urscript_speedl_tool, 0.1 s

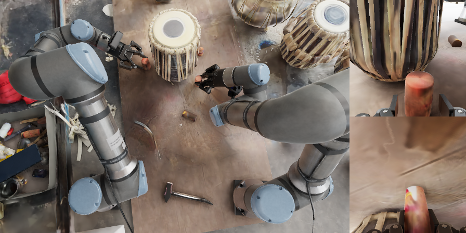R 98 943 422, -62 74 25, -37 1 -93, 33. L -160 959 519, 87 35 -35, -38 0 -93, 56. Camera 989, -1 97 26, 100 1 0

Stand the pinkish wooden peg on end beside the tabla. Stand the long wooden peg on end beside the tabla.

speedl(in_tool([-0.003, -0.001, -0.007, 0.00, 0.00, 0.00]), a=5) # right
rq_move(107) # right
speedl(in_tool([0.019, 0.002, -0.048, 0.00, 0.00, 0.00]), a=5) # left
rq_move(89) # left
